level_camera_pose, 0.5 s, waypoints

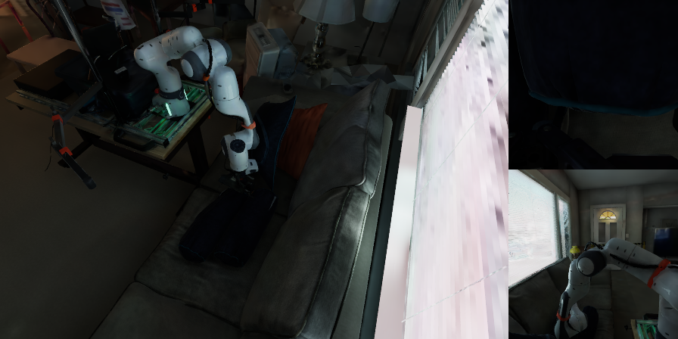R -70 1219 861, 0 100 0, -85 0 52, 88. Camera 1449, 0 77 64, 100 0 0
R483805465500600500415500552088

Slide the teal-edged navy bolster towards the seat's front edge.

R466807454500600500411500546088
